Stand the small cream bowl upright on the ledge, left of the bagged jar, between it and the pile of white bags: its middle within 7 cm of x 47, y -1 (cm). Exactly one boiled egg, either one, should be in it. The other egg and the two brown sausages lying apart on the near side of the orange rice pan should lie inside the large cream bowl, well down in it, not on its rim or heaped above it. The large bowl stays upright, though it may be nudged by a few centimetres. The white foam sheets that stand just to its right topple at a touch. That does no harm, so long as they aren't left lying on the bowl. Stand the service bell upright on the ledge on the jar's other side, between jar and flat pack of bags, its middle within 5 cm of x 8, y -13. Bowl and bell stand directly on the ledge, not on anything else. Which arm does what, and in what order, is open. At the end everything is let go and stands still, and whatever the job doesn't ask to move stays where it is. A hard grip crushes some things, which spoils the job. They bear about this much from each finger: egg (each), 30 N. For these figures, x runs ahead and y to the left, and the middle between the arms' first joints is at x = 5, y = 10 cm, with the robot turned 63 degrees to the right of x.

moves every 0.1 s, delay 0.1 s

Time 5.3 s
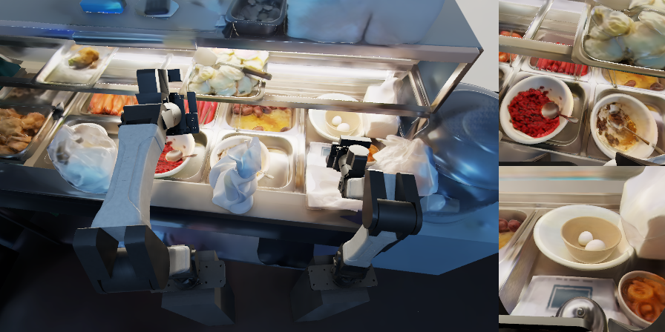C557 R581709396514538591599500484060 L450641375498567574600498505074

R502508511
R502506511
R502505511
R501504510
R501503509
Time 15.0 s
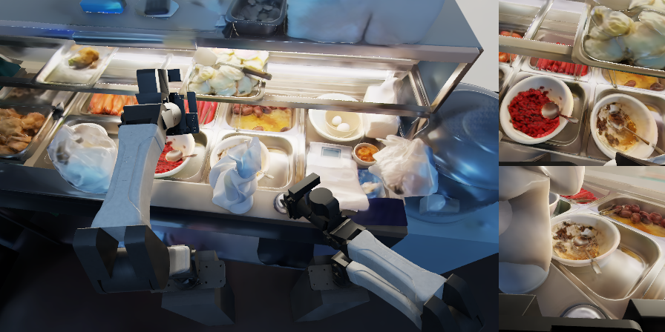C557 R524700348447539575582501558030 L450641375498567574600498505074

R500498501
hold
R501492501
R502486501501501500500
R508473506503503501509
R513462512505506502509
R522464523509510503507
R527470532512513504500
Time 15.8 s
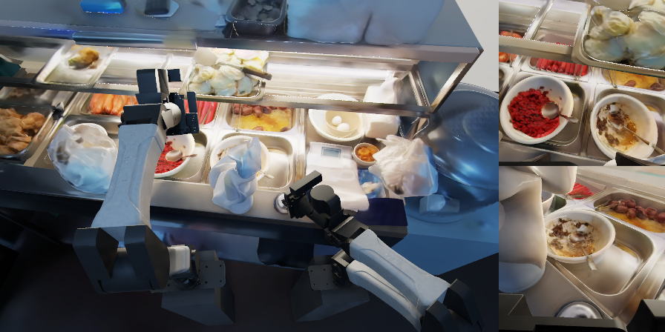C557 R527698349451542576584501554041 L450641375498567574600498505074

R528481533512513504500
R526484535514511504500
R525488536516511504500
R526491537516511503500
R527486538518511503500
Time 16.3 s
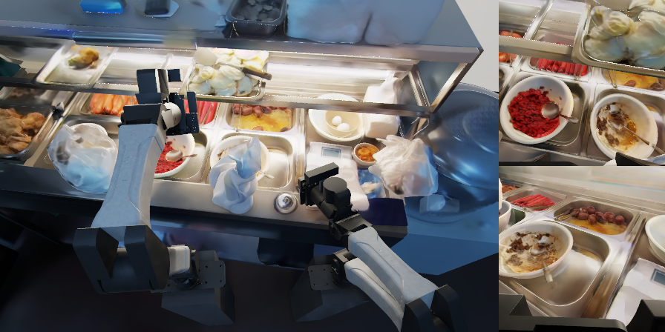C557 R540698360468538587594500534041 L450641375498567574600498505074

R528479541521511503500
R524474539522510503500
R523471540522509502500
R524470543522509501500
R521470537521508500500
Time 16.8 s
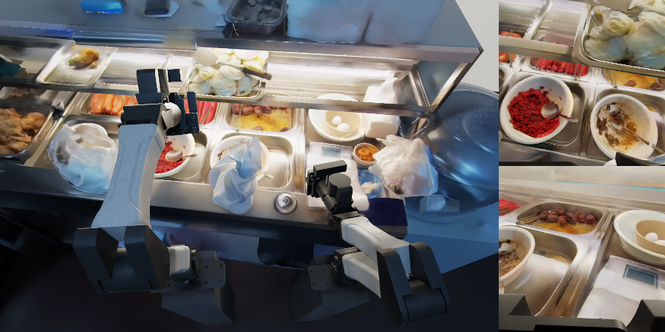C557 R551704371483533593598500518041 L450641375498567574600498505074

R521469541520508499500
R522463547522508498500
R522463546521508497500
R522460550521508495500
R521459553520507494500
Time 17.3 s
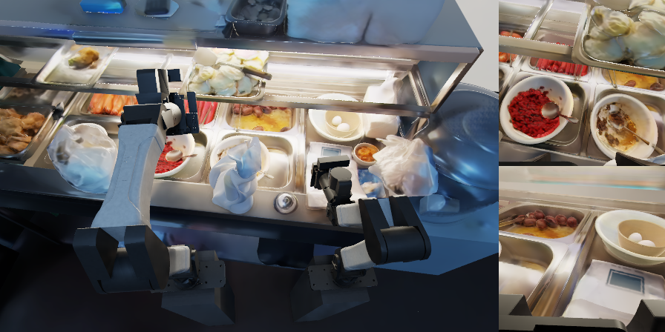C557 R557708382492530595600499509041 L450641375498567574600498505074

R523463556519507493500
R524467556517507492500
R524470554515507491500
R524472554514507490500
R520471543514506492500
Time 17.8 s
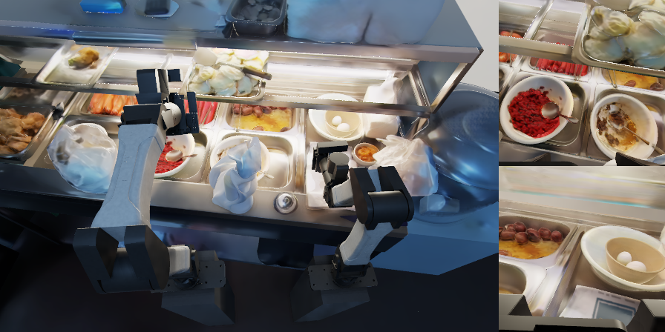C557 R562707400499523597600493503041 L450641375498567574600498505074

R521474542513506492500
R522477543512506491500
R524478550511506491500
R521477541511506492500
R522479539510506492500
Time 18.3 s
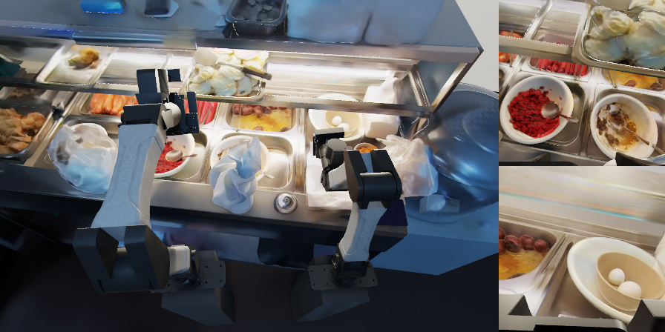C557 R566707415505519598599486498041 L450641375498567574600498505074

R523483541509506491500
R525487547508507490500
R524488546505506491494
R521489540502504493494
R518491534500502494500
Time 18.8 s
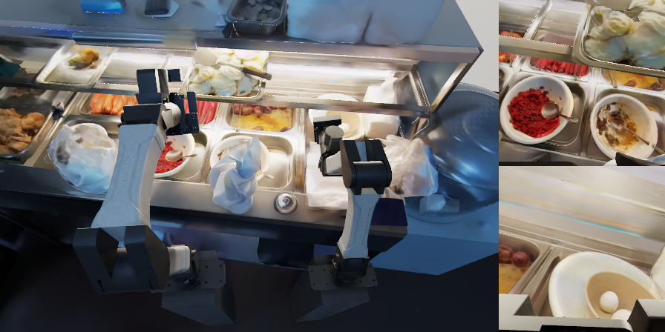C557 R571705431510513599597479493034 L450641375498567574600498505074

R516494528500502495500
R512499522498500496500
R509501518497499497500
R509499517497499498500
R508496516498498498500
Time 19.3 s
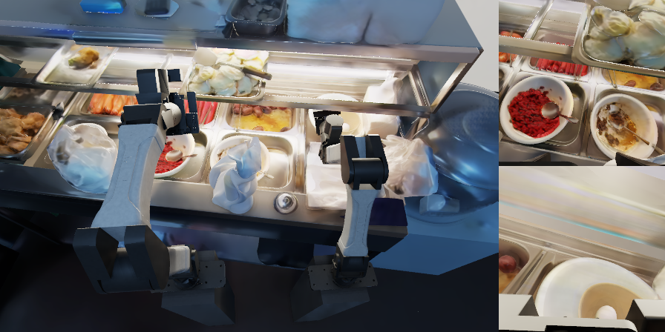C557 R573705440512517598597476493034 L450641375498567574600498505074

R506496516498498498500
R505496513499498498500
R504498513499497498500
R504498513500497499500
R505497513500497499500
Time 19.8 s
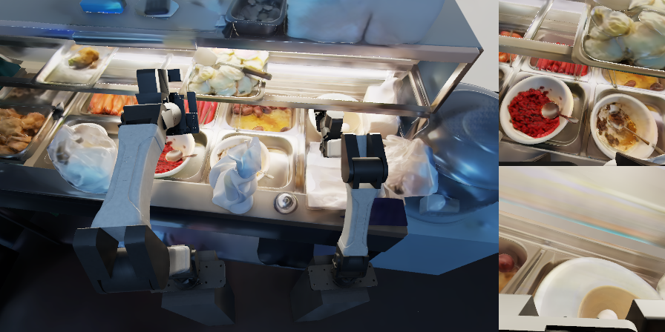C557 R573706443511522597597475495034 L450641375498567574600498505074

R506495511502498498500
R506493509503498498500
R505492509503498498500
R505492509504498498500
R506491509504499498500
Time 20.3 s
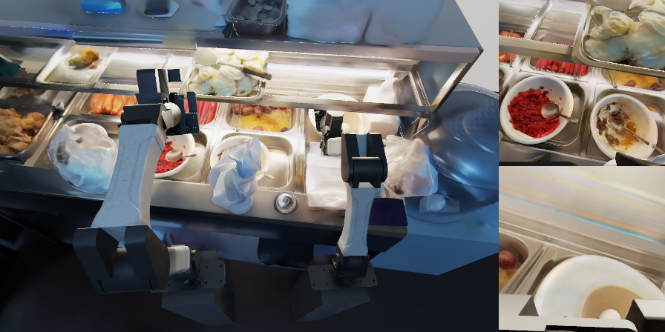C557 R573707444509525596597475497034 L450641375498567574600498505074

R505491507504499498500
R503492505504499499500
R500492504503499499500
R499493504503500500500
R499494503
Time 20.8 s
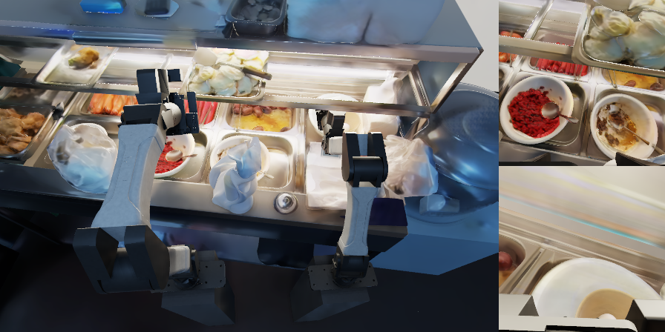C557 R575706445508524597597474498034 L450641375498567574600498505074

R500496502
R499498500
hold
hold
hold
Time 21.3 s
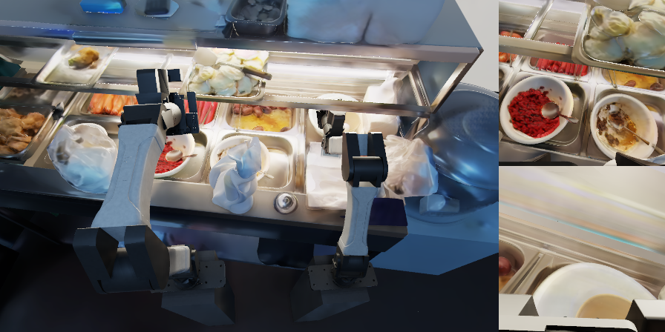C557 R575705446508521597597474497034 L450641375498567574600498505074

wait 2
R500504500498500500500
R501507501495500499500
R501513503490500499500
R501519504485499498500
R501520501486499498500
R501526497483499497493
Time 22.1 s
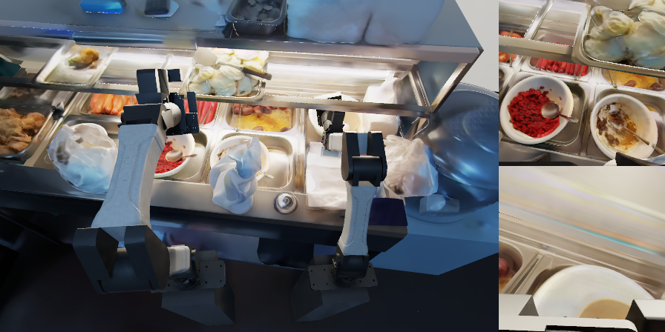C557 R575704449508524597596474498034 L450641375498567574600498505074

R501530495482499497493
R501530496482498497500
R502526494483499498505
R501524493483498497500
R500523494483498497500
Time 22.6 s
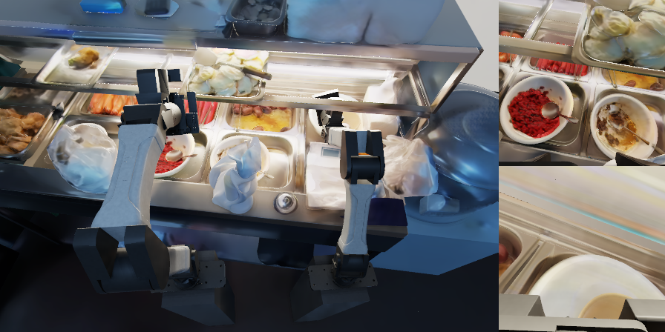C557 R575709450508536593596471503028 L450641375498567574600498505074

R500521494484498497500
R500521492485498498495
R501521490486498498495
R500518491489498498500
R499515492491499499500
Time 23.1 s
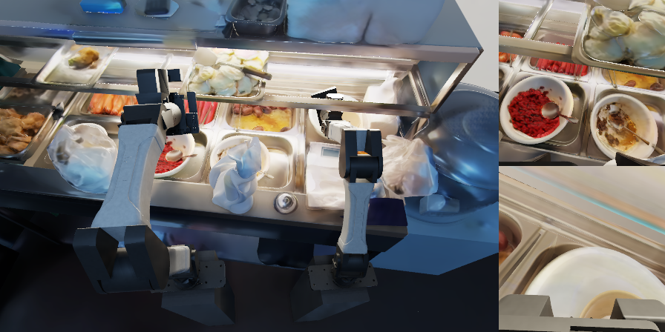C557 R576712450508546588595469507020 L450641375498567574600498505074

R499512493493499499500
R499509494494499499500
R500508495495499499500
R500507496496499500500
R500505497
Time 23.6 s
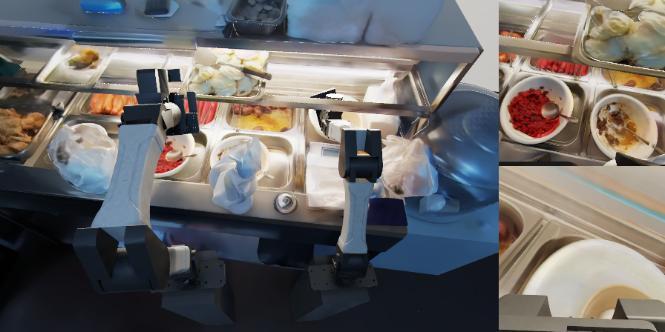C557 R576715449508550586594468510021 L450641375498567574600498505074

R499503498
hold
hold
hold
R499500500500500500479
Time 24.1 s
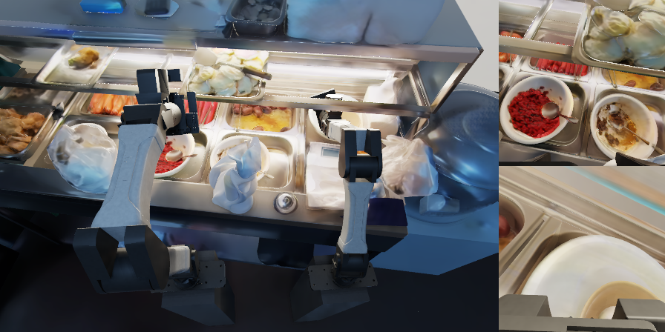C557 R576716448508552585594468510021 L450641375498567574600498505074

R499500500500500500479
R500500500501500500490
R500500500501500500493
R499499500501500500493
R500499500501500500493
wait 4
R499494502502500500493
R499488503503500499493
R499478509507500498493
R499467514511500496493
R499460518516499494493
R498454523520499492493
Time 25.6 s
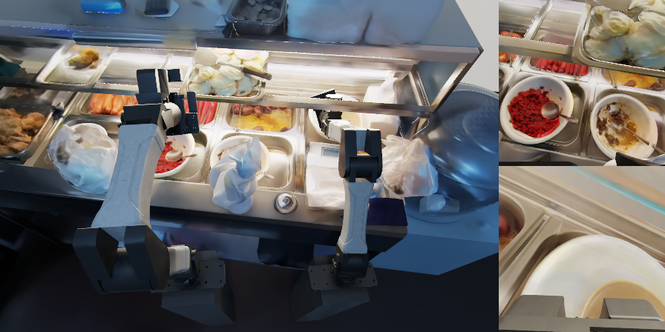C557 R576715449508552585594468510007 L450641375498567574600498505074

R497451524524498491493
R495451522526498490493
R495454516526498489493
R496456512526498488493
R497450510527499487493
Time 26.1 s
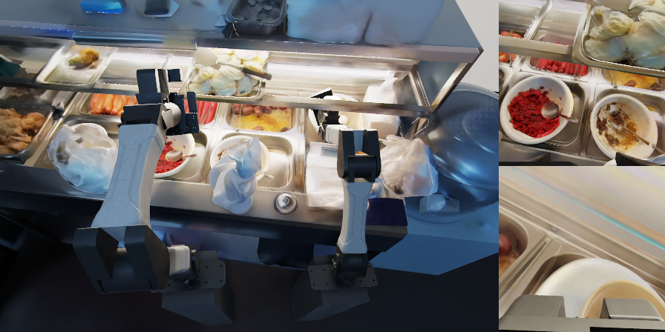C557 R573711453506536593592461509007 L450641375498567574600498505074

R497443510529499487493
R496438508530500486493
R496436505530500485493
R496443501526501486493
R498450498522502487493
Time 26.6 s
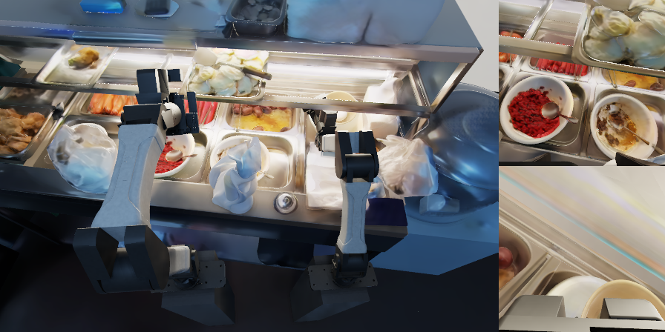C557 R571705453504516599586450504007 L450641375498567574600498505074

R499455497519502489493
R501460497517503490493
R501463498515503492493
R502464499514503494493
R502466500512503495493
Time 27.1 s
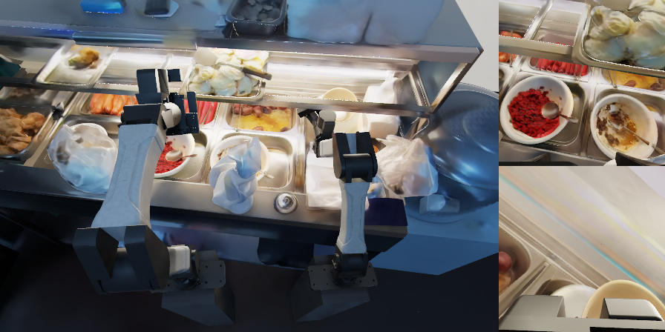C557 R569702452503505600581442501007 L450641375498567574600498505074

R502468501511503496493
R502470501510503497493
R502471500509503497493
R502472500509503497493
R502474500508503498493
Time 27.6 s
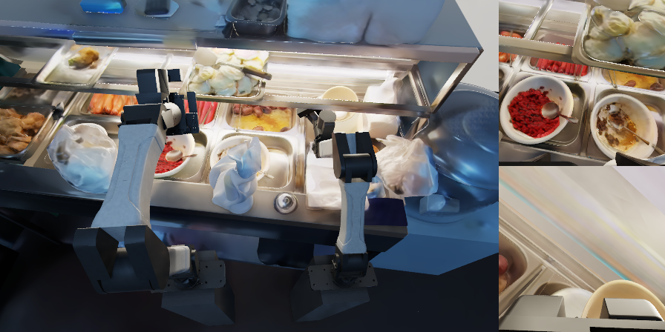C557 R569700452504502600580440498007 L450641375498567574600498505074

R501477500507502499493
R501482500505501499493
R501486500504500500493
R500489500
R500491500
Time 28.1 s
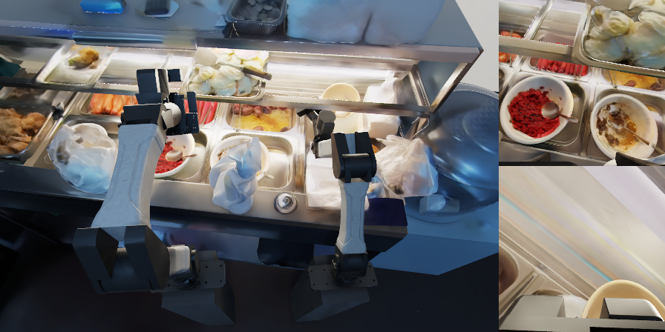C557 R570696452506496600579439493007 L450641375498567574600498505074

R500493500
R500494500
R500493500
R500494500
R500495500
hold
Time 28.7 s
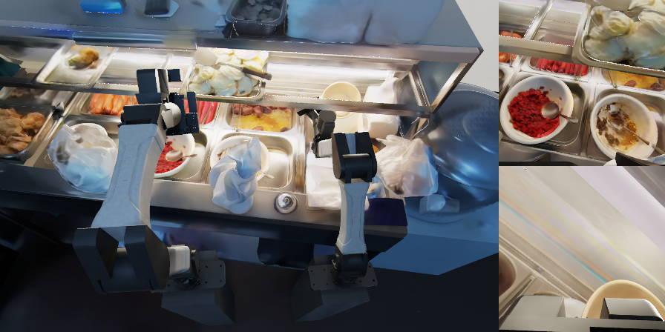C557 R570694452506495600579439492007 L450641375498567574600498505074

R501502500
R501504500
R500504500
R500504500
R500504500
R500504500
R499503500
R499503500
R500504500
R499494496502500500493 L500498500
R498486491504500499493 L500495500502500500500
R496483480506500498493 L500487500504500500500
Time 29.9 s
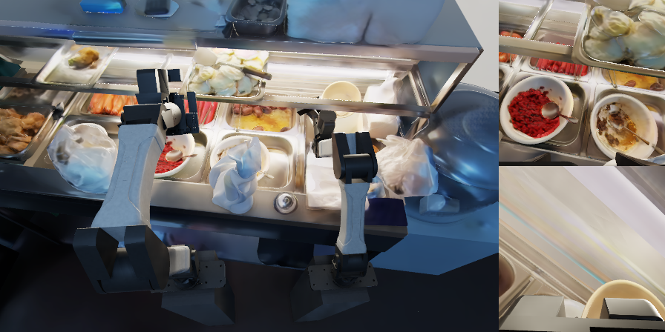C557 R570694451506495600579439493007 L450641375498567574600498505074

R495476472508500497493 L500480500506500500500
R493473465509499496493 L500470499509500500500
R491474462508499495493 L500461498512500500500
R492476473508499495493 L500466498510500500500
R492479472506499495493 L500467497510500500500
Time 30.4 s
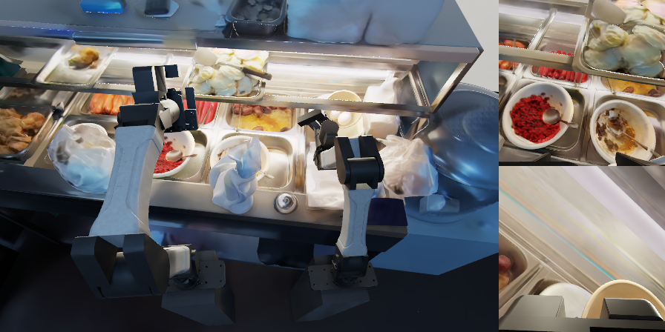C557 R569694438505496600579439494007 L450635375497562579600498505074

R492483469504499495493 L500468496510500500500
R492487466502499496493 L500470496509500500500
R491483466502499498493 L501464494511500500500
R491480465502499500493 L501460494512500500500
R492480465501499501493 L500462493512500500500
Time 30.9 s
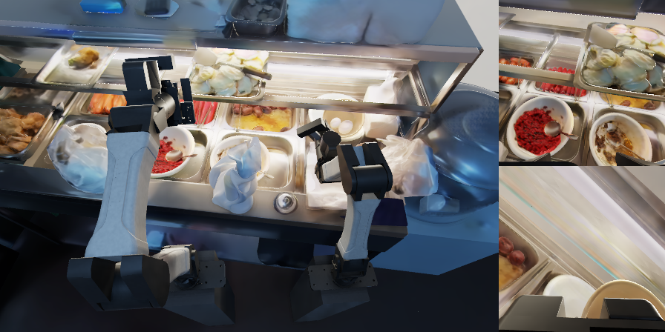C557 R566692424502498600578437497007 L450625374497553585600498505074

R491482464498498503493 L500462491512500500500
R491488464493498505493 L500462490512500500500
R490497464489498506493 L501464491511500500500
R489505463484498507493 L501463490511500500500
R488513462480498507493 L500464489511500500500
